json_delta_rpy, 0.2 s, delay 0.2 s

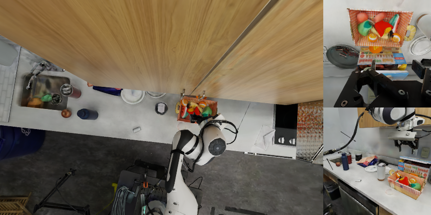R 684 -101 325, 39 8 -92, -14 99 2, 80. Camera 584 93 1357, 8 3 -100, 25 -97 -1

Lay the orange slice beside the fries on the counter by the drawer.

{"arm": {"position": {"x": 22.3, "y": -8.7, "z": -47.9}, "rotation": {"roll": -0.3, "pitch": 2.3, "yaw": 0.0}, "grip": 0.79}}
